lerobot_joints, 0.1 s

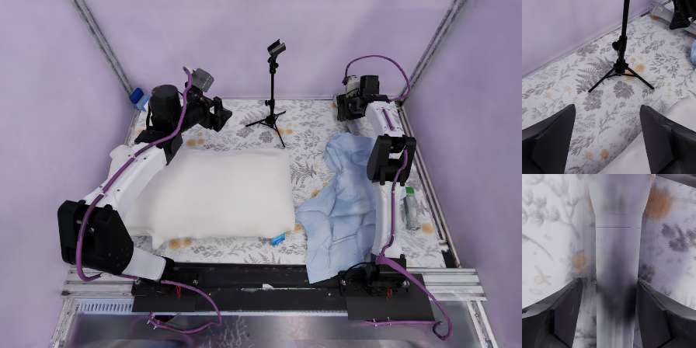R joints -3 156 141 -34 -12 -15, 648 -317 19, 66 18 -73, 27 -96 1, 51. L joints -12 86 69 3 25 5, 444 144 279, 78 -59 -21, -61 -79 0, 61. Camera -120 9 855, 51 2 -86, 1 -100 -2
{"right_j1.pos": -3.4, "right_j2.pos": 156.3, "right_j3.pos": 141.1, "right_j4.pos": -34.4, "right_j5.pos": -12.3, "right_j6.pos": -15.0, "right_grip.pos": 57, "left_j1.pos": -12.2, "left_j2.pos": 86.0, "left_j3.pos": 68.5, "left_j4.pos": 3.4, "left_j5.pos": 24.7, "left_j6.pos": 5.5, "left_grip.pos": 69}

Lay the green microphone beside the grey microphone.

{"right_j1.pos": -3.6, "right_j2.pos": 154.1, "right_j3.pos": 138.8, "right_j4.pos": -34.5, "right_j5.pos": -12.6, "right_j6.pos": -15.4, "right_grip.pos": 57, "left_j1.pos": -12.2, "left_j2.pos": 86.0, "left_j3.pos": 68.5, "left_j4.pos": 3.4, "left_j5.pos": 24.7, "left_j6.pos": 5.5, "left_grip.pos": 69}
